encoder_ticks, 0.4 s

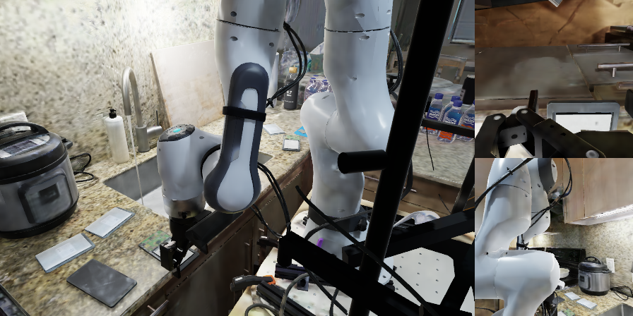R joints 51 5 -12 -165 1 169 48, 266 218 4, -1 0 -100, 15 99 0, 89. Camera -89 639 577, 42 -78 -47, -88 -48 0
2629,2100,1916,172,2056,3973,2590,89

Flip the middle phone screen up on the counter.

2625,2120,1926,179,2077,3986,2571,88
